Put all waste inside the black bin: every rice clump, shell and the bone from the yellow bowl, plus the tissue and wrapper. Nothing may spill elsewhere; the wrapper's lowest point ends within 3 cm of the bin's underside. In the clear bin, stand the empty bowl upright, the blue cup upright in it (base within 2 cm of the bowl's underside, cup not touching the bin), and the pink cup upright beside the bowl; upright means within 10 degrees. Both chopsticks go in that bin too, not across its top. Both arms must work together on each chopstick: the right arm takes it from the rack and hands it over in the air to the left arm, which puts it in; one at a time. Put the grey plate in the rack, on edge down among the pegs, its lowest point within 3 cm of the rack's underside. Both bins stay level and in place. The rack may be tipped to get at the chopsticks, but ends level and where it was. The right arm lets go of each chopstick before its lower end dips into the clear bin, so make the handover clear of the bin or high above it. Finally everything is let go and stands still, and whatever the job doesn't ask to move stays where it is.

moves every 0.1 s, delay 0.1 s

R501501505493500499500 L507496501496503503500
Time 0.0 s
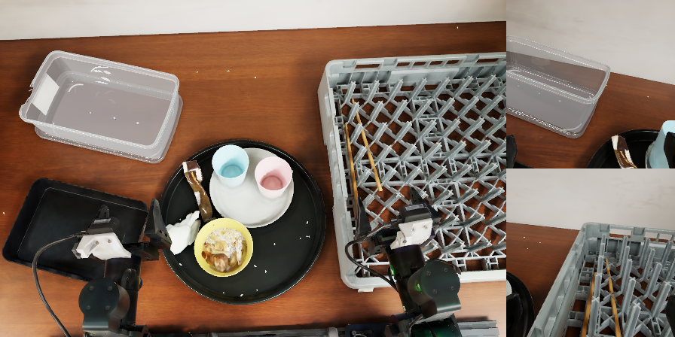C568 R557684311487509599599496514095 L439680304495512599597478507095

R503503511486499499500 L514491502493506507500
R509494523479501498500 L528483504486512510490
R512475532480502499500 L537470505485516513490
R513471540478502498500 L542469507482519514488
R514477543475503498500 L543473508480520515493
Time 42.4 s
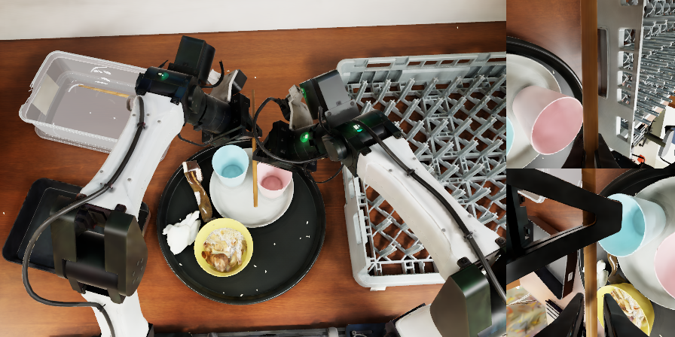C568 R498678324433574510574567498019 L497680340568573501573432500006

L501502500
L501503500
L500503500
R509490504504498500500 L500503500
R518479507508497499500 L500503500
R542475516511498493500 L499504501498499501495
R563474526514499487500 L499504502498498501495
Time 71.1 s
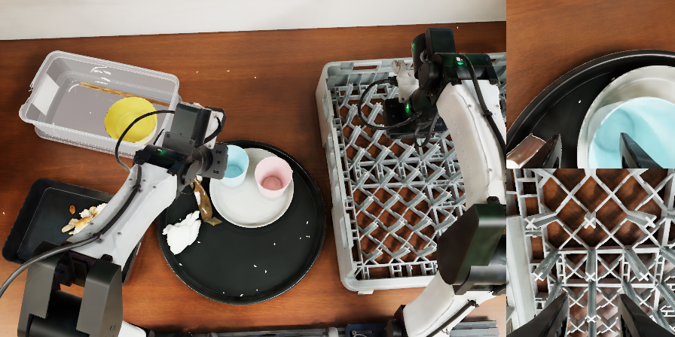C568 R568687341502599513600497502033 L474701339520588543596489476038

L500509499
L501506499
L501502500
hold
hold
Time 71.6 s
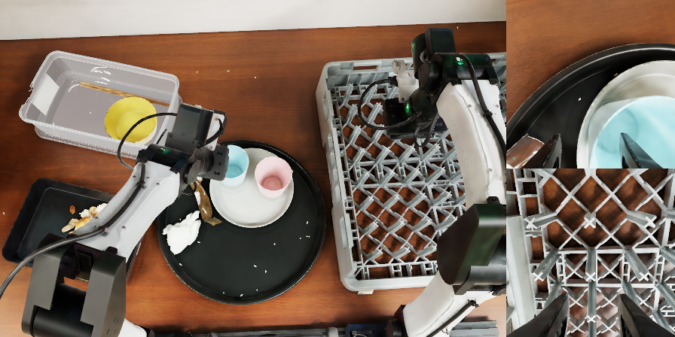C568 R568687341502599513600497502033 L474704339520589540597489476038

L500500500500500500461
L500500500500500500461
L500500500500500500486
L500500500500500500495
L500500500500500500495
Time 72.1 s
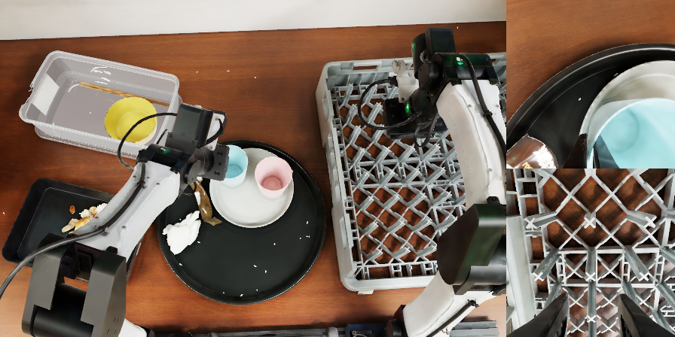C568 R568687341502599513600497502033 L474704339520589540597489476005

L500500500500500500495
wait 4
L501484504502500499495
L503467509504500498495
L505438513506502497495
L508409520511503496495
L493397528513504495495
L476398528512504496495
L452422530508504497495
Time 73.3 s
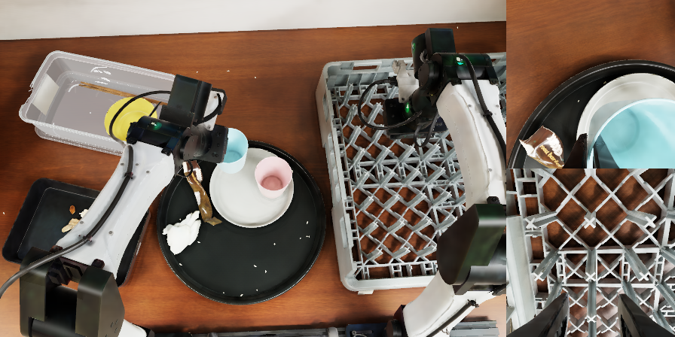C568 R568687341502599513600497502033 L473685342519590539596490476005

L436446532506503498495
L430468537504504499495
L430478538503505500495
L431474542506506500495
L430468544509506500495
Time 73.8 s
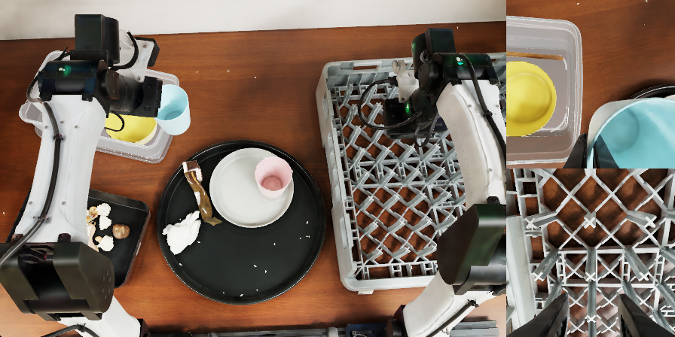C568 R568687341502599513600497502033 L444669355517590540598490480005

L438477537507506499495
L445489529505505499495
L464520511498505497495
L477543498493504495495
L491563489493504495495
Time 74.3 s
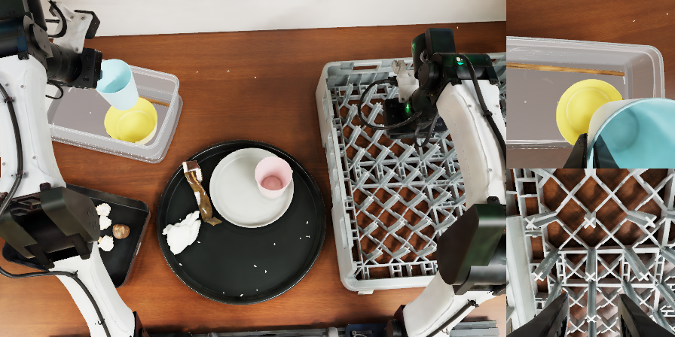C568 R568687341502599512600497502033 L419670367517591539598490481005

L499577487494504495495
L502565489498503496495
L500536498506502498495
L496508508511502500495
L496495507510502500495
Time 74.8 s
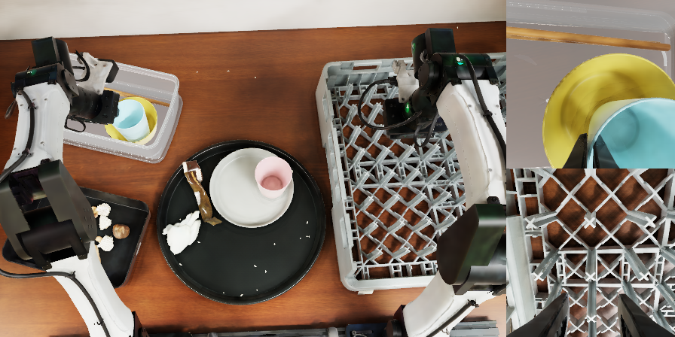C568 R568687341502599512600497502033 L418703365520593531597486480005

L497493504507502500495
L497492502505501500495
L497492499503501500495
L497492498
L497492498502501499521
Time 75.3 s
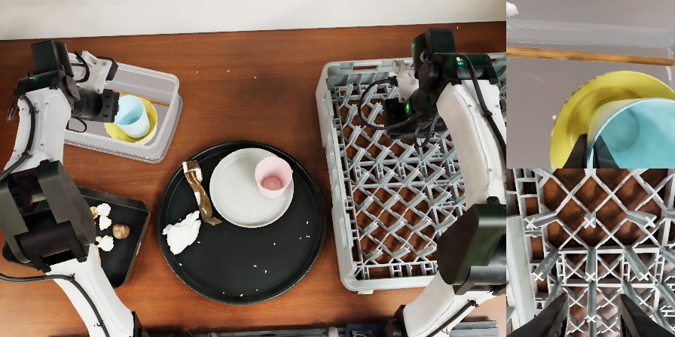C568 R568687341502599512600497502033 L418703368519590538597489479005

L497492498502501499521
L497492498502501499515
L497492498
L497491498
L498491499
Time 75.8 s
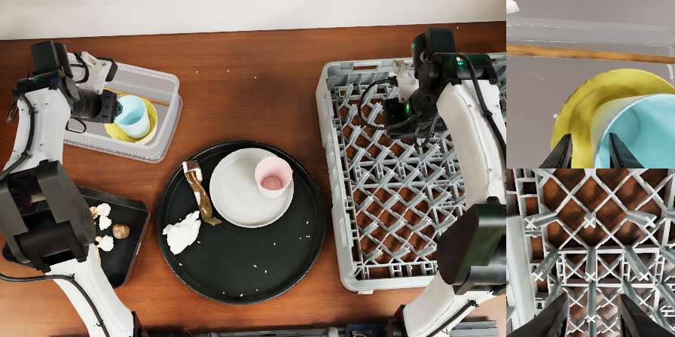C568 R568687341502599512600497502033 L417704368519590538597489478025

L501491500
L502491500
L501492500
L501495500
hold
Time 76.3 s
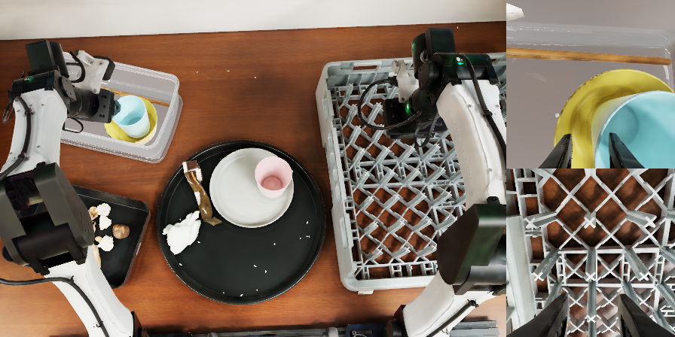C568 R568687341502599512600497502033 L417701368520589540597488477025

hold
hold
L497486499502500501500
L494472498503501501500
L489446495505500503500
L484424496508498505500
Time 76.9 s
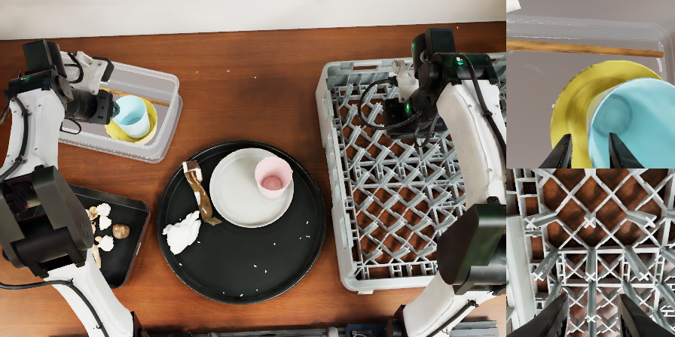C568 R568687341502599512600497502033 L417699365521590537597487478025

L505424485507499506500
L528436470504500506500
L552465462499501506500
L570493460496502506500
L574508466496502507506
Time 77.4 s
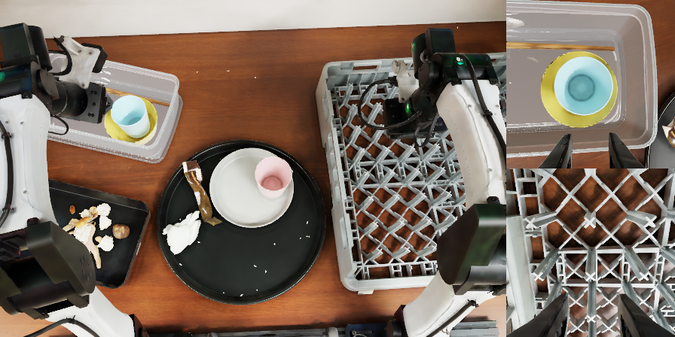C568 R568687341502599512600497502033 L427673352518589541596493474025

L569509472499500508506
L565503476502498509505
L565500477504497509500
L566499478504496508500
L566500478504496508500
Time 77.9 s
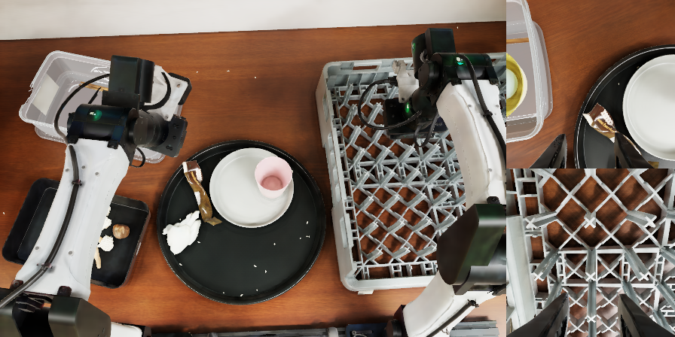C568 R568687341502599512600497502033 L461673339516590540593500463032

L567500478505496507505
L567500479506496507505
L569499478506496506500
L571499479506497505500
L565510482504497506500
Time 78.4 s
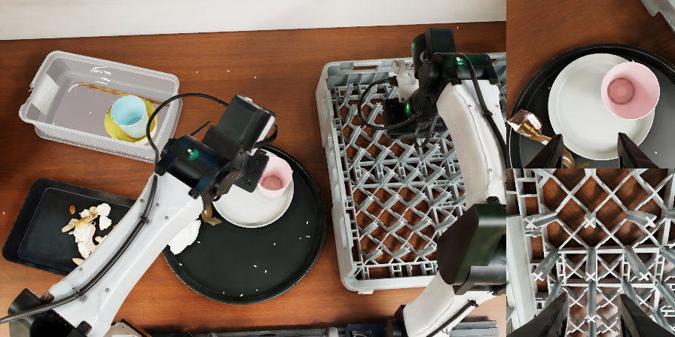C568 R568687341502599512600497502033 L494672325514589543589507455036

L557522484502498507500
L534532494501496506500
L517535505503495504500
L506525510504494502500
L498522506501495505500
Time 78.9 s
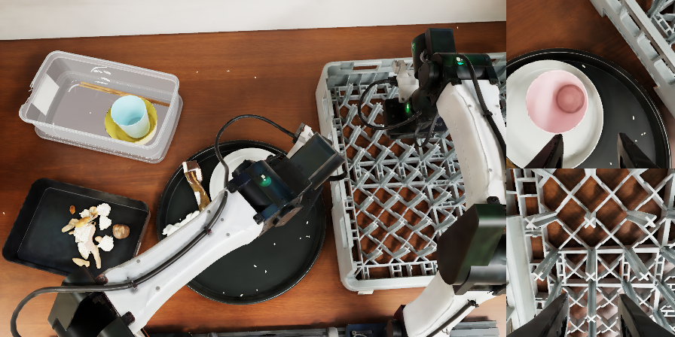C568 R568687341502599512600497502033 L512679318514589544587510452036

L499515506501496505500
L501513506501497504500
L501513506501497504500
L501513506501497504500
L500511505501497504500
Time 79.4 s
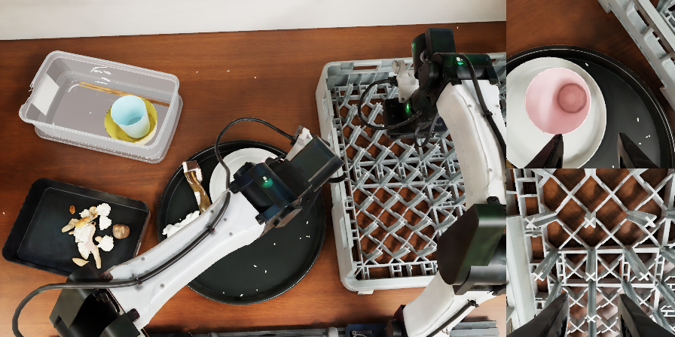C568 R568687341502599512600497502033 L512682319512589544588512453036

L500506503501498502500
hold
hold
hold
hold
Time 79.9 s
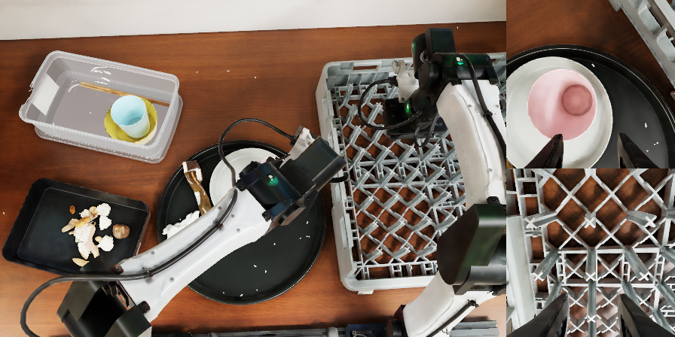C568 R568687341502599512600497502033 L511684320508589545589514456036

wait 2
L498528501497501503500
L495556503495502506500
L497562509495501505500
L501553516497501503500
L504524518501501498500
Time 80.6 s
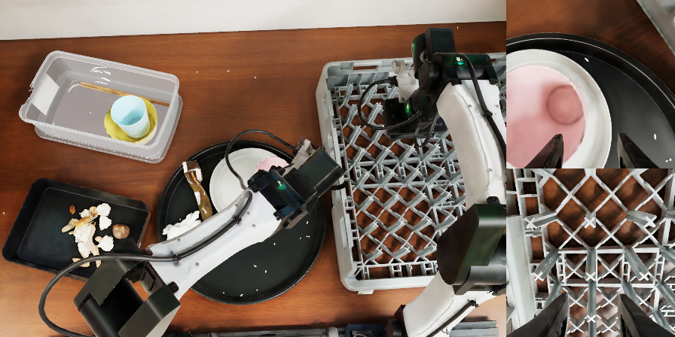C568 R568687341502599512600497502033 L513697321506590543588516455036

L503508515502501497500
L500502507
L498502504
L496503502
L496503502
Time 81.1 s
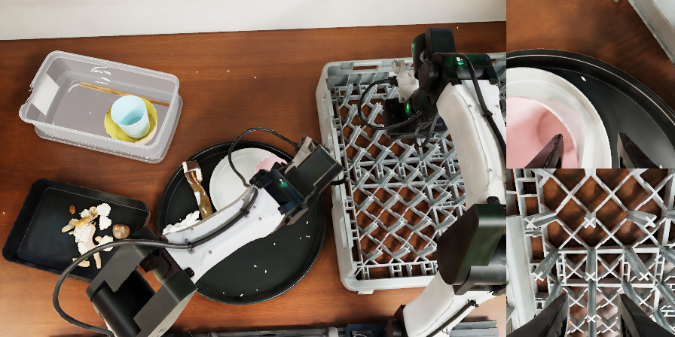C568 R568687341502599512600497502033 L515702325509588546588515456036

L496503502
L498503501
L499503500
hold
hold
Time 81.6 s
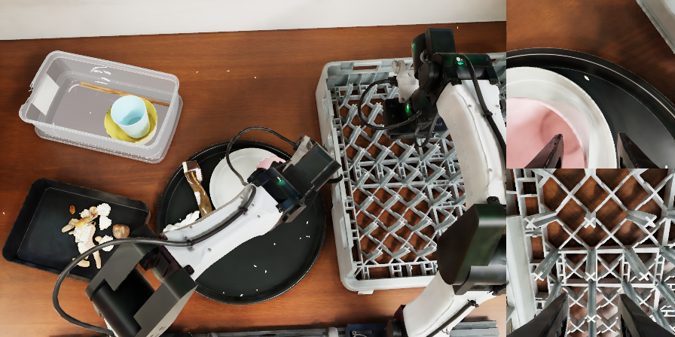C568 R568687341502599512600497502033 L514703326508589545588515455036

hold
L500500501500500500464
L500499501500499500464
L500499501500499500487
L500500500500499500495
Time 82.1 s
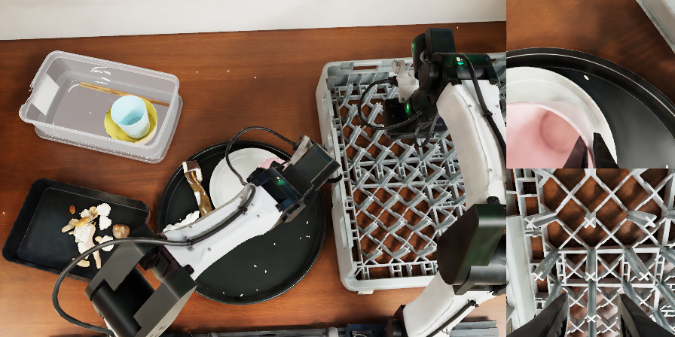C568 R568687341502599512600497502033 L514703326509589545588514454005

L501500500500499500495
L500500500500499500495
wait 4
L504484503501499498495
L507468506502499497495
L510439509504500495495
L515412515507501492495
L497405520507501492495
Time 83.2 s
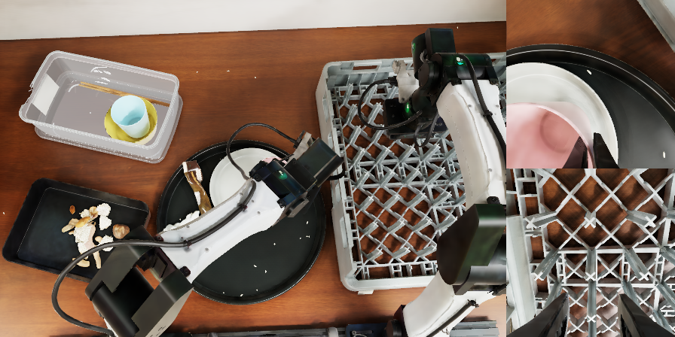C568 R568687341502599512600497502033 L514697326507590542587515454005

L474409521506500494495
L445433523504498497495
L431453523504498499495
L426466525505499499495
L426475525505500499495
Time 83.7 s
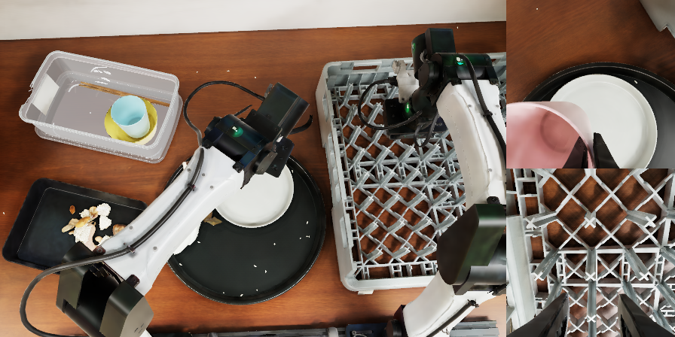C568 R568687341502599512600497502033 L496676336505590543590514459005

R499500500500502501500 L428480526505501499495
R499500500500504501500 L431480528506501499495
R486501489499511504500 L432478527506501499495
R474503478499517507500 L433476528507501499495
R456502464501526510500 L434474532509501499495
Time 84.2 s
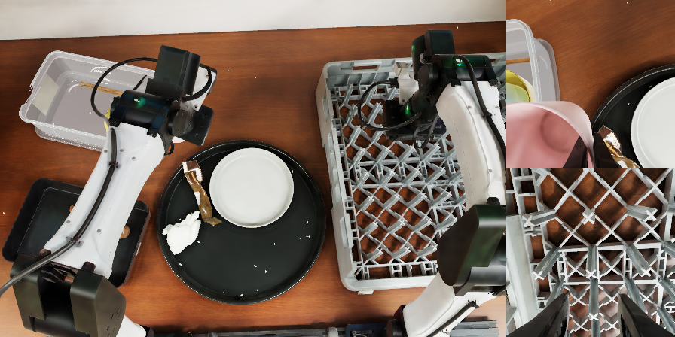C568 R567688339502599510600498496033 L461675348501590544593515468005

R441498459505531512500 L435472538510501499495
R434496455507536514495 L434475540509501499495
R434497456508540515495 L433478539508501500495
R434498457508541516500 L433478538508501501495
R435500458508541516500 L434478537508500501495
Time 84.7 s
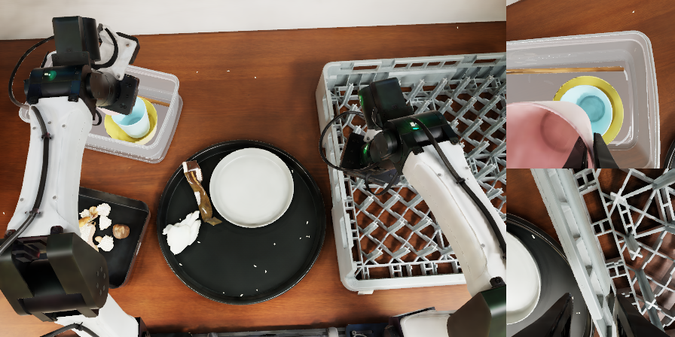C568 R542688321494598520593513465029 L428671362498586551596517476005

R440499462507536515500 L444489530506501501495
R446499467507533515500 L454500523503501500495
R460498479506526512500 L472525513497503499495
R473498488504520509500 L485544508494503497495
R488499498503515505500 L496557503493503497495
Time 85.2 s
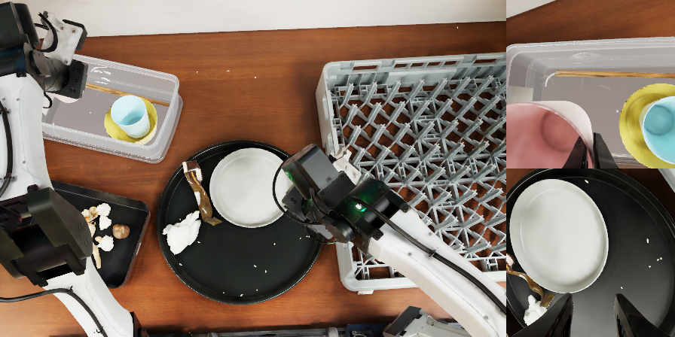C568 R516687306484593532574533441029 L405677371496587550596517480005

R496500501503510502500 L503566499492502496495
R500501502502506501500 L505558496493502497495
R500501502502504500500 L504545498496501498495
R499500502502502500500 L503521503501501499495
R499500503 L501505507504501500495
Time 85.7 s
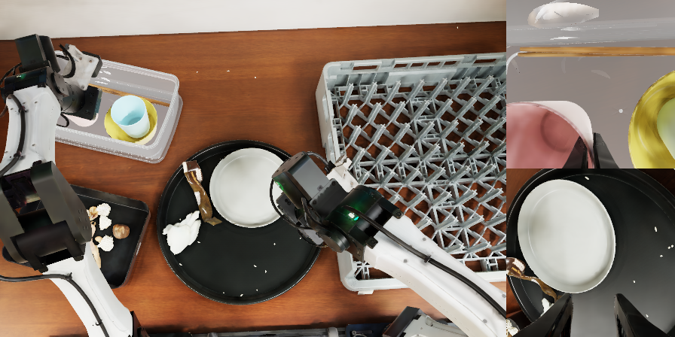C568 R514687305484593534567536435029 L404701371499591542597512477005

L501498506504501500495
L502497504
L503497501
L503496502
L503496502501501499521
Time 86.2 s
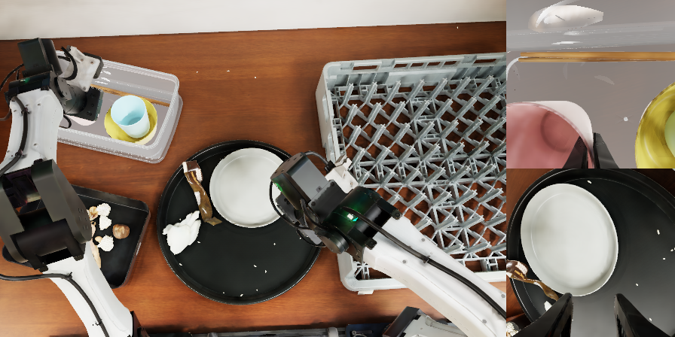C568 R514687306485592536566537434029 L404703372498590544596513477005

L503496502501501499521
L502496502501501499515
L501497502
L501496502
L500497501
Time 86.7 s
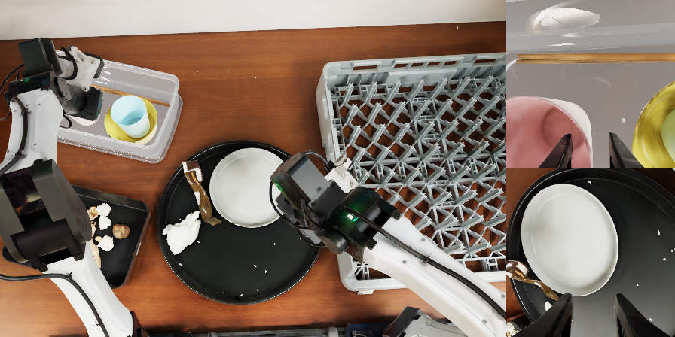C568 R514687306485592536566537434029 L405703372499589545596512476025

L500497501
L500497501
L500497501
L500497501
L500497501
L500497501
L499497501
L499497501
L500497501
L500498501
hold
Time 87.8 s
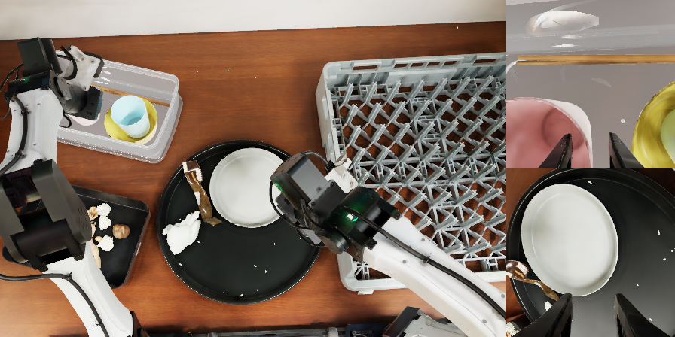C568 R514687306485592536566537434029 L405702372500589545596512476025

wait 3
R504532496497500496500
R509563493494500493500
R508582494493500491500
R504581499495500493500
R497560509499500497500
R494545514501500499500
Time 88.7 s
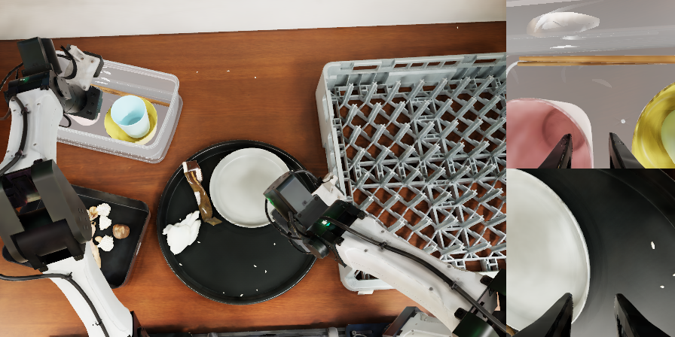C568 R513712306488594533567532433029 L405702372500589545596512476025

R493523515503501501500
R496510513503501501500
R501503508
R503502505
R505502503
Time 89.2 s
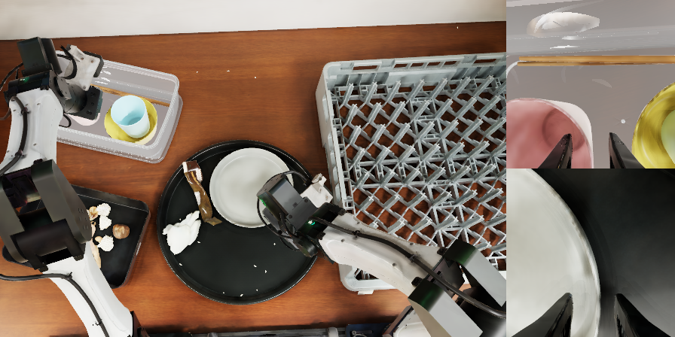C568 R509720310485592536566537435028 L405702372500589545596512476025

R505503503
R505503503
R505502503
R504502503
R504501503
R503501502
hold
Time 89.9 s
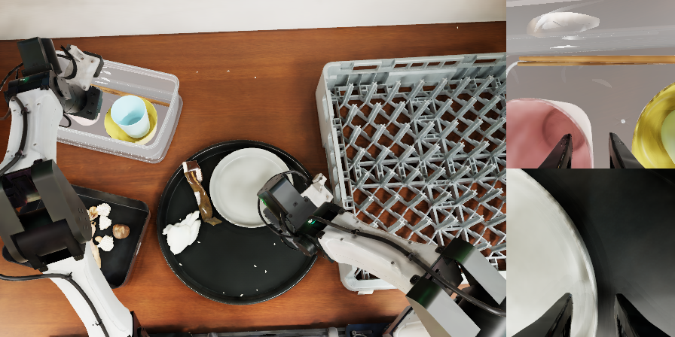C568 R510721311486592536567536435028 L405702372500589545596512476025

hold
R500500500500500500472
R500500500500500500472
R500500500500500500492
hold
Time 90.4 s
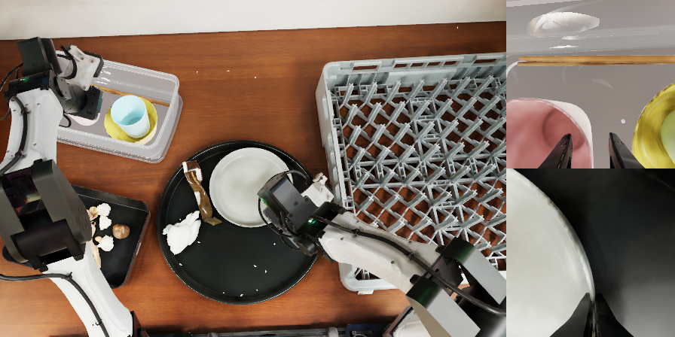C568 R510721311486592536567536435003 L405702372500589545596512476025

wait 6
R497484504502500501499 L499485498502500501500
R495467509504499502499 L498471496503500501500
R501440516508499500499 L495445490504497502500
R507417523512498499499 L491419487507495503500
R518404529515498496499 L504413476506489502500
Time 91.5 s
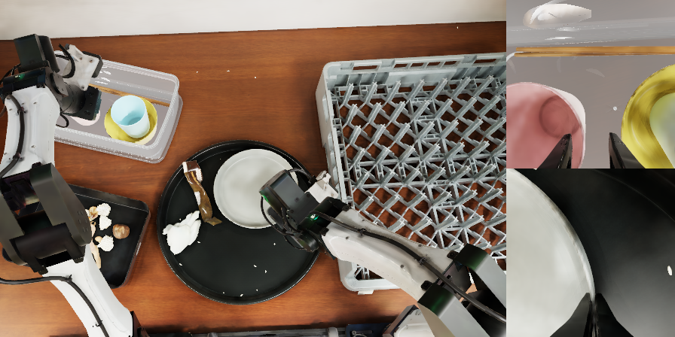C568 R514715310491594534569530434003 L406696369500591542596511476025

R529403528515497492499 L516422465502483501500
R540410523513497487499 L540453455494478497506
R544412520513496485499 L558478454490475495506
R548411520513496482499 L569497454488473493507
R552410520514495480499 L568507452487470492505
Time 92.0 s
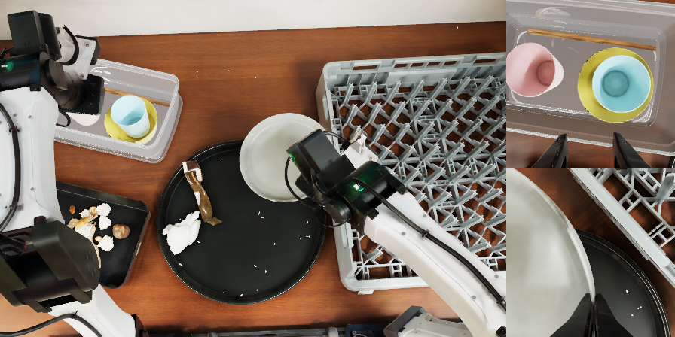C568 R530685317508591540575521437003 L421671354496592538599508492031

R557419520510495473499 L566508452487468493506
R562429517506495467499 L565507452487467493500
R561447514500494461499 L565506451487468493506
R559464511495494457499 L564507451487470494500
R557470509491493455499 L550527449485474498500
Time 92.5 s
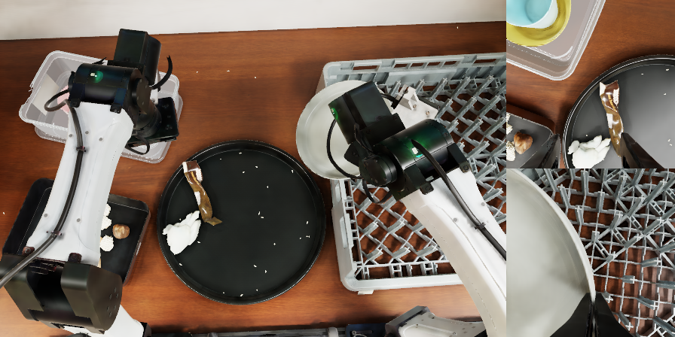C568 R552662321535583544581497441003 L450671336497598520599500517039

R557468509491493455499 L536547448483478502500
R557465509490492455499 L514559460486484504500
R558464506487491453499 L502560477491489504500
R556471502484492455499 L498543493499493502500
R554479500481493456499 L498528502502495501500
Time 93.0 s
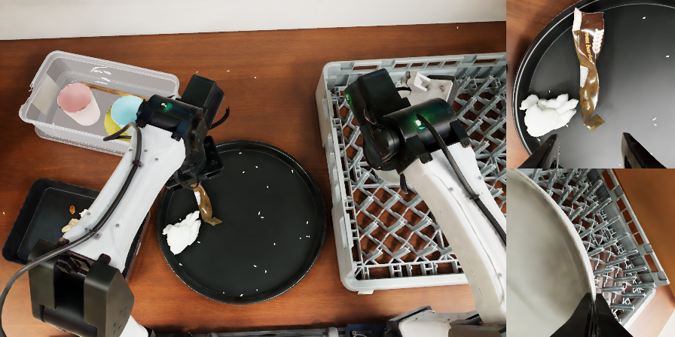C568 R577655324574556536567440456003 L467688320496600501593503537041

R543490498485494465499 L498515501502497501500
R534496495490496473499 L496510497
R519494497499497484499 L495509493499498502500
R509491501505499491499 L495509494499498502500
R503488500505500495499 L495508494498499502500
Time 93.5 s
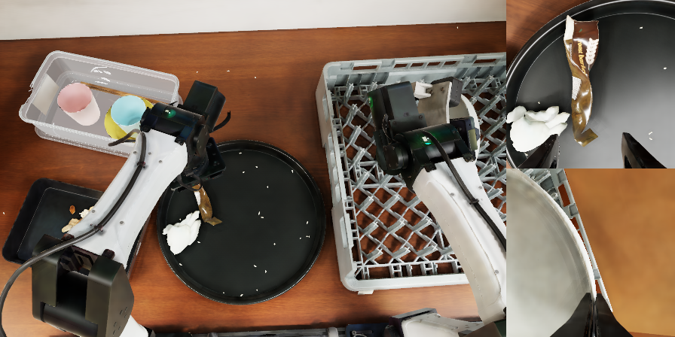C568 R591658327587534536546418467003 L468692322497600504592501539041

R503488496504501497499 L495507494
R503488495504501498499 L495505495
R502489495504501498499 L496503497
R502488495504501499499 L498501499
R502488496505501499499
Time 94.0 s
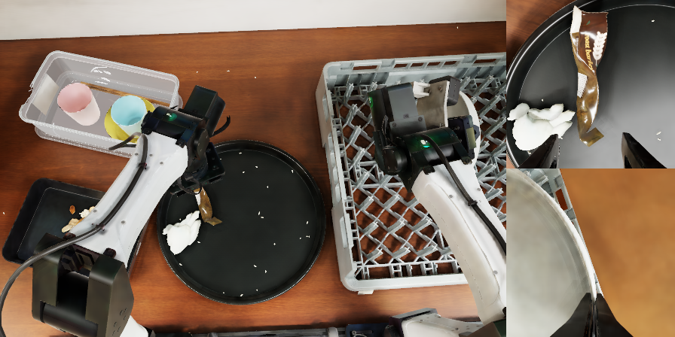C568 R592658328588531537544416467003 L467694320496600502592503540041

R502489496504501499499
R501492498503500499499
R500496499
hold
hold
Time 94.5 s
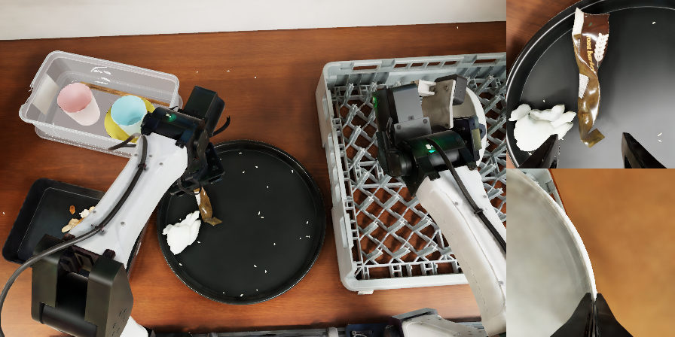C568 R592654327588528538542418463003 L466694320496600503592503540041

R500502500
hold
hold
hold
hold
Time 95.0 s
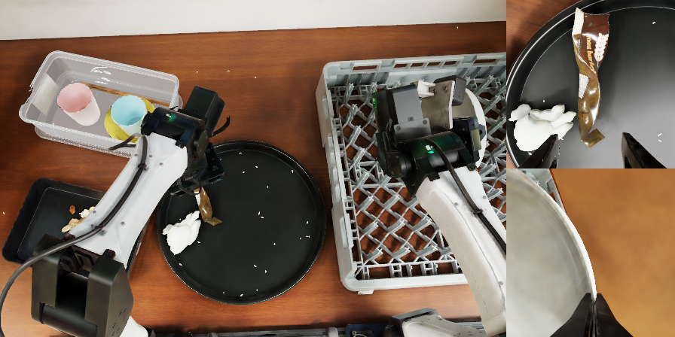C568 R592655327588528538542417463003 L466694320496600503592503540041

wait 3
R499517498499501500499 L496527492496502502506
R499533496 L493555483492505503506
R494551496498501500499 L493568486493505503500
R490560498498500500499 L496567496495505502500
R490552501 L499551506498504501500
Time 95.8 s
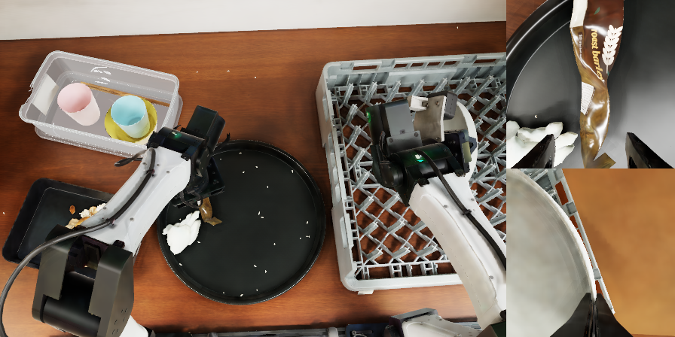C568 R592666326589529536542417464003 L466708318496600503592503538046

R491543503 L500537508500503501500
R494523504502500500499 L499521506
R494511506503500500499 L497514501498501501500
R495505505 L495512497496501502500
R495504504 L495512496496501502500
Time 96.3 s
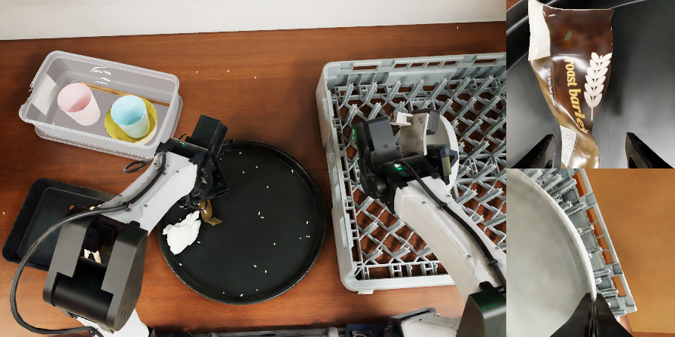C568 R591677326588529537543418463003 L467717322497600507593500536046

R495504503500499499521 L496512497496501502500
R495504503500499499521 L496511497496501502500
R495505503499499499513 L496509498497501501500
R495506502 L497505499
R496506502 L498502499
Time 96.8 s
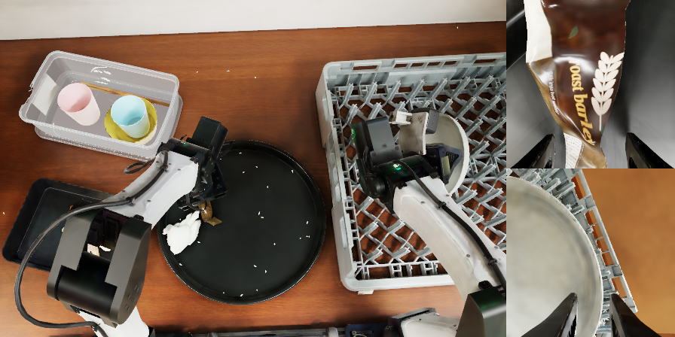C568 R590677326588528537542418462022 L466719321496600504593502536046

R498504501
R499502500
hold
hold
hold
